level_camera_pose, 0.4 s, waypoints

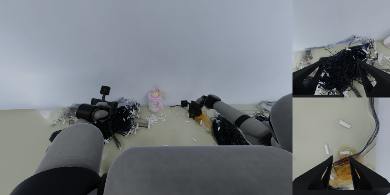R 333 641 444, -17 99 3, 21 1 98, 44. L -232 477 397, -12 66 74, 98 21 -2, 89. Base. Camera 678, 0 72 69, 100 0 0
R583660361483599503521501598044 L442619349488566574598521498089 B500500500

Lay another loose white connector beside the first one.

R583663362483599502515501599045 L442619349487566574598522498089
